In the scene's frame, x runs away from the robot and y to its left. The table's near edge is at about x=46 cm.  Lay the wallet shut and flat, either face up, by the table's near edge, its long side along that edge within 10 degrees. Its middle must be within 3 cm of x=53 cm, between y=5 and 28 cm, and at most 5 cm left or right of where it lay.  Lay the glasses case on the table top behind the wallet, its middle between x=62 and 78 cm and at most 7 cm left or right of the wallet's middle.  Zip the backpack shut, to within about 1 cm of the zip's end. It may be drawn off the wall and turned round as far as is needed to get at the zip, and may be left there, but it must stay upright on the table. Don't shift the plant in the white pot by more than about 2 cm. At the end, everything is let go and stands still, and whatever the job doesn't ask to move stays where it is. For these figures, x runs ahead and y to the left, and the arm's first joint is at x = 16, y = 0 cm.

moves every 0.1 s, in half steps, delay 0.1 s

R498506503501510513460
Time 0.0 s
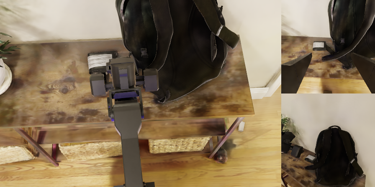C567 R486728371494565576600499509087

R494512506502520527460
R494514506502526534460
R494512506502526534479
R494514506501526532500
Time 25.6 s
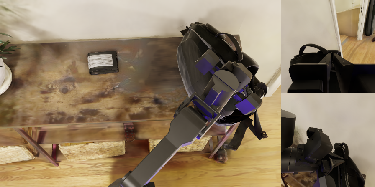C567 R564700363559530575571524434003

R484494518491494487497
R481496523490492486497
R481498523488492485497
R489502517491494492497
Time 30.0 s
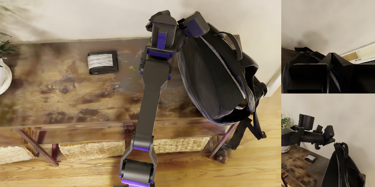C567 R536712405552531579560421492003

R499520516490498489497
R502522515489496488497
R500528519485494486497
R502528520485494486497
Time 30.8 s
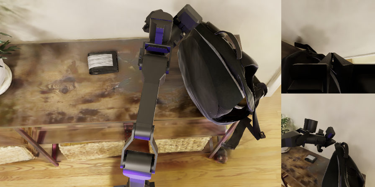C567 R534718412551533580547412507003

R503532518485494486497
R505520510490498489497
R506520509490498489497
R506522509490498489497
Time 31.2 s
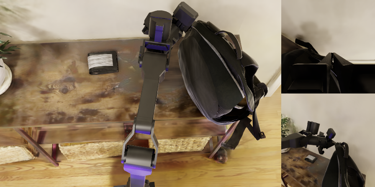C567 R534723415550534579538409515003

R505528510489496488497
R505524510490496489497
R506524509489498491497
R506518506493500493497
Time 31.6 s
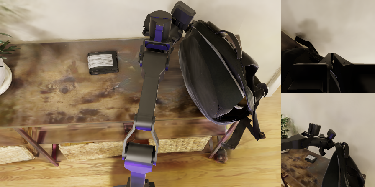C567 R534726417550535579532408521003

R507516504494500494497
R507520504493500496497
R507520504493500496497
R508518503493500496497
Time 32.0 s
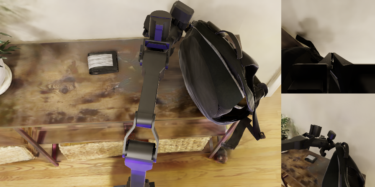C567 R534728418550536579528407524003

R507516504495500497497
R508516503495500497497
R508516503
R509514501495500497497
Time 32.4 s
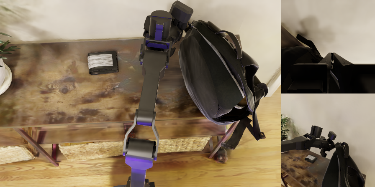C567 R535730419550537579526407527003

R506514502
R506514502495502497497
R508516503495502497497
R508514503495500497497
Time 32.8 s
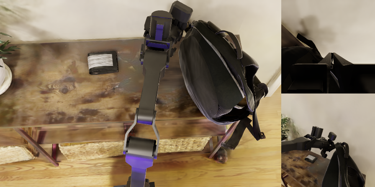C567 R535732420550537578524407528003

R508514503495500497497
R509514501495502497497
R506512502495500497497
R507510500
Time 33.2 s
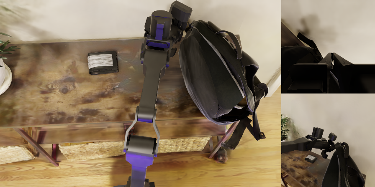C567 R535733421550538578522407531003

R506508499
R504506498
R507506497
R507506497
R504504498
R504506498
R505504496
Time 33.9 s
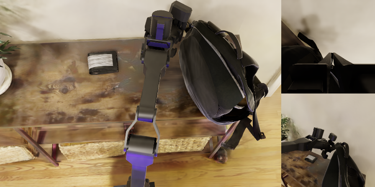C567 R535734421550538578522408531003

R504504498
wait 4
R501504503
R501506503498500499497
R502508504498500496497
R500508504
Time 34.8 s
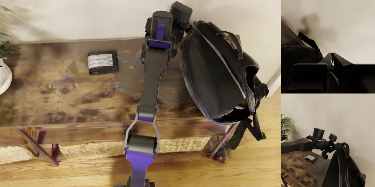C567 R536735421550538577521408533003

R501510503497500498497
R501510503497498498497
R500508504
R500510504497498498497
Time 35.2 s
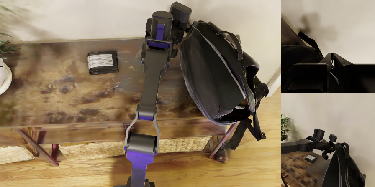C567 R536737422550539577519408534003

R498510503
R501508503498500496497
R501510503497498498497
R498512503497498498497
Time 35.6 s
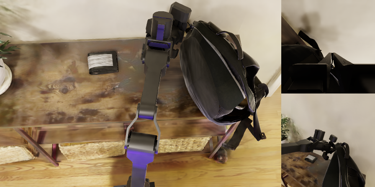C567 R536738422551539577517408535003

R498512503
R497512505497498498497
R498514503495498497497
R497514505
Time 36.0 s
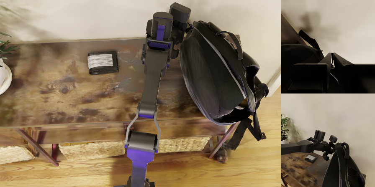C567 R537739423551539577515408537003

R498512503
R498512503498498499497
R497518505
R497518505
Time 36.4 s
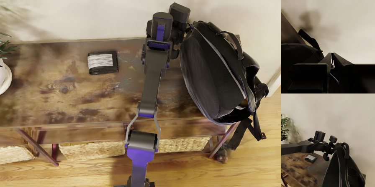C567 R537739423551538577514408536003

R500500500500500500497
R500500500
R499504502
hold
R497506501499500502540
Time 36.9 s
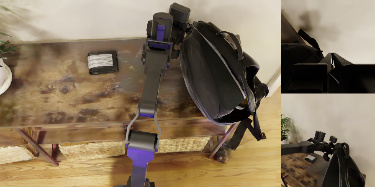C567 R537739423551538577514408536003

R497504498500498500540
R494502494500498500540
R490490494500498500540
R490488494502500501527
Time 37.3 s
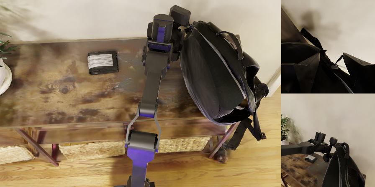C567 R537741422552540576514409538061

R491486492503500499517
R492490495
R493488496
R493490496
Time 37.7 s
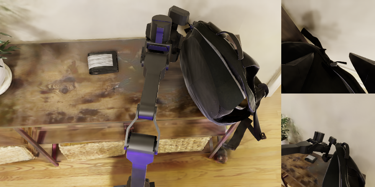C567 R536741420552540576514409538079

R493488493
R493486493
R493488493
R493490493
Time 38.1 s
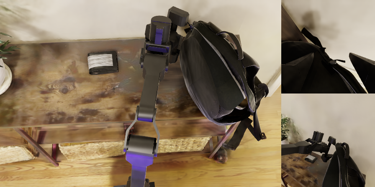C567 R536740419552540576514409538079

R493488493
R493486493
R493488493
R495494497
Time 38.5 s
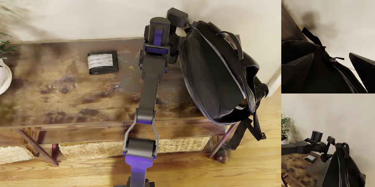C567 R535739417552540576514409538079

R496492500
R494492501
R496494502
R496490502
R497492501
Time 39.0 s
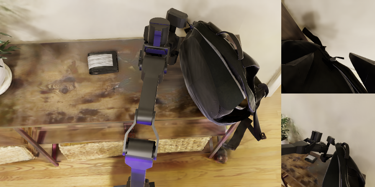C567 R535739417552539576514408538079

R497496501
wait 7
R498502499
R489504502501498506500
R477512507503498514500
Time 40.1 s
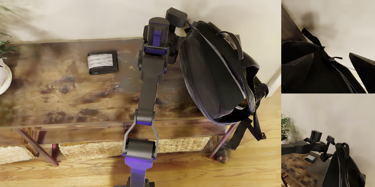C567 R534738417551539576515408537079

R466522509503498521500
R455530512503498525500
R446534513504498531500
R438538512504500535500
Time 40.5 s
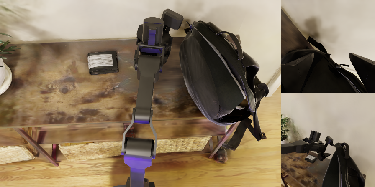C567 R524744420542546578533412534079

R429542512504500538500
R423548510502502542500
R417546507502502546500
R413552502498504548500
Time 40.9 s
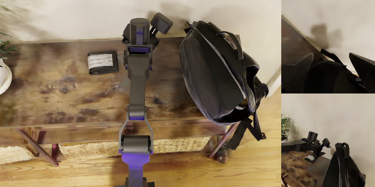C567 R510752421531554578555422532079

R409552497495506549500
R409550494493508548500
R410550488492510547500
R411548486490510546500
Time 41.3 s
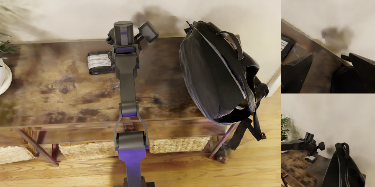C567 R490762419515566574581449529079

R414546483488512545500
R417544478488512542500
R424542478487514539500
R432538476485514535500
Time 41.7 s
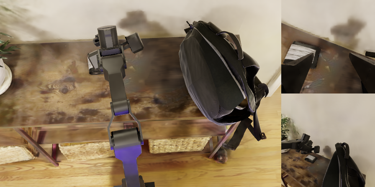C567 R476770415504573568593473524079

R435538475483514530500
R444530476486512526500
R453526477488512523500
R464520482489510517500
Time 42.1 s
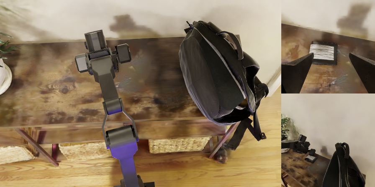C567 R464775411495579561598493517079

R474518486492506512500
R484510492496504507500
R493506496
hold
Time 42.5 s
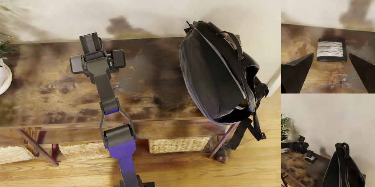C567 R461778409493581558599499513079

hold
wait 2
R501506510
R500512522
R500514526
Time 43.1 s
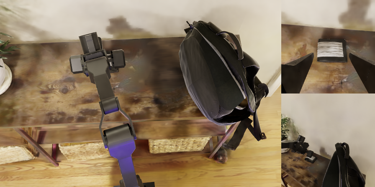C567 R461779410493581558599499513079

R499514528500502500500
R499512528
R499510528
R502512527
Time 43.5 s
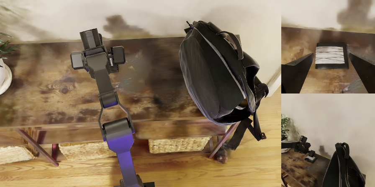C567 R461782416494581558599499512079

R501508517
R499510516500502500500
R498510522
R497514527
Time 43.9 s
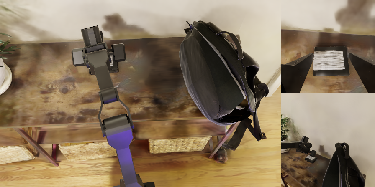C567 R460784420494581558599499511079

R499514528500502500500
R500514526
R500514526
R500514526500502500500
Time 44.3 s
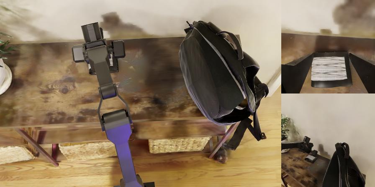C567 R460787426495581558599499510079

R499510516
R500508514
R499510516
R501514517
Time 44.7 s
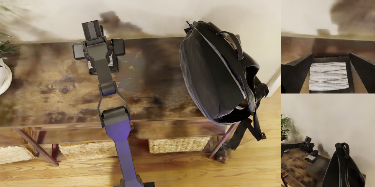C567 R460789429495581558600499509079

R499514516
R500512514500502500500
R500508514
R497508512
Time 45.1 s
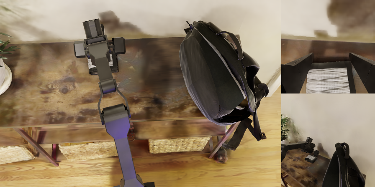C567 R460791432496581558600499509079

R499508509
R501508506
R502510504
R501510503
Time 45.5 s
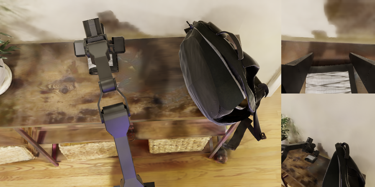C567 R460793433496581558600499508079

R498510503
R499510502
R501508503
R501508503
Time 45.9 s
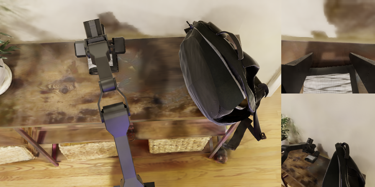C567 R460794433496581558600499508079

R501508503
R499510502
R499508502
R501510503
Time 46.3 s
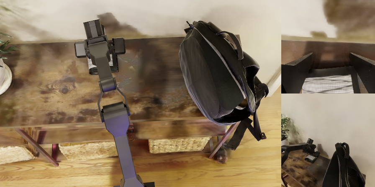C567 R460796434496581558600499508079

R499510502
R499508502
R500504500
hold
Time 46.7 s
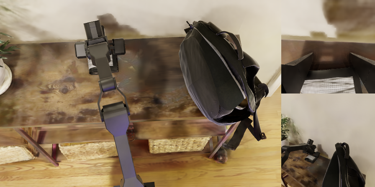C567 R460798434496581558600499508079

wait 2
R502502489
R503502476
R502502471
R501502477
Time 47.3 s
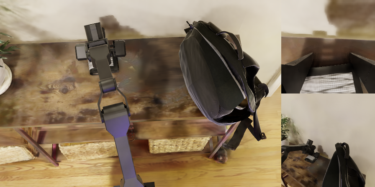C567 R461797431496581558600499509079

R501504477493500500500
R501504472488500500500
R500504469488500500500
R502504471491500499500
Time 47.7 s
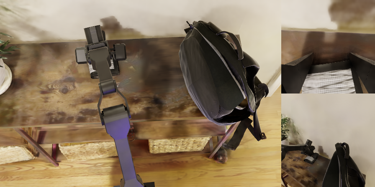C567 R461797426497584554600499508079

R503506469491500499500
R500504469490500501500
R502508471491502499500
R502508468491500499500
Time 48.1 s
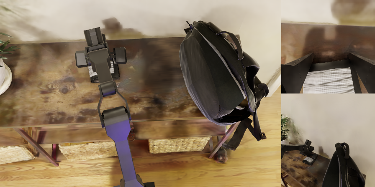C567 R462797420497587550600499508079

R502508468491500499500
R502508468491500499500
R502508468491500499500
R502508468491500499500
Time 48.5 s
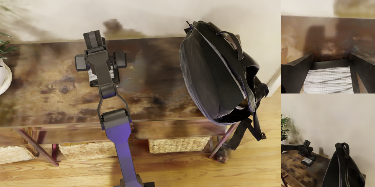C567 R462796415498588547600499507079

R503508469491500499500
R502508468491500499500
R502506468491500499500
R500506467491500499500
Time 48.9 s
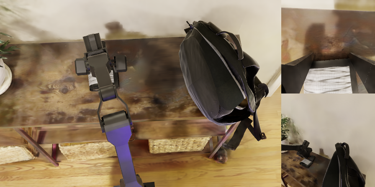C567 R463796410498590543600499507079

R502508468493500500500
R502508468493500500500
R502508468491500499500
R503508466491500499500
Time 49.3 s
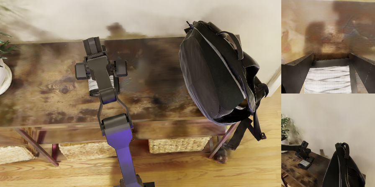C567 R463796405499592540600499507079

R500506467493500500500
R502506468493500500500
R503508469491500499500
R500506469491500499500
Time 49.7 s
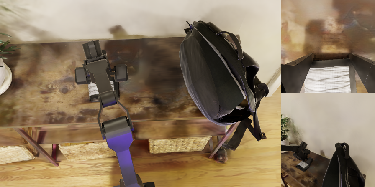C567 R464796400499593537600499507079

R502506478
R501506479
R504506479496500500500
R502506478
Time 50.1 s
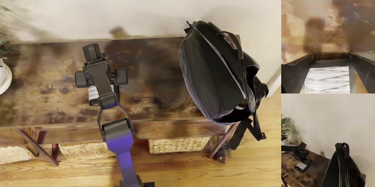C567 R464797395499594534600499506079

R501506479494500498500
R500504481
R502504482
R501504484496500500500
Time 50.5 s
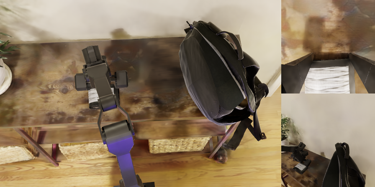C567 R464797392500595532600498506079

R502504485
R500502488
R500504486497500501500
R500506486
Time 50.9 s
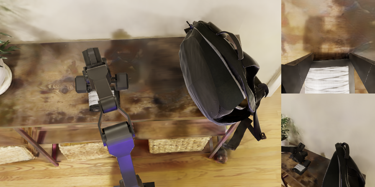C567 R464797390500595531600498506079

R499504487496500500500
R500504488
R500502488
R499504487
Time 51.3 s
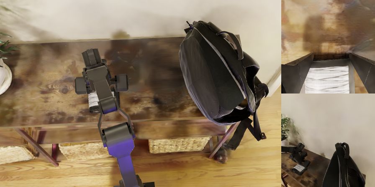C567 R464797389500595530600498506079

R501504487497500501500
R501504487
R501504487496500500500
R501504487
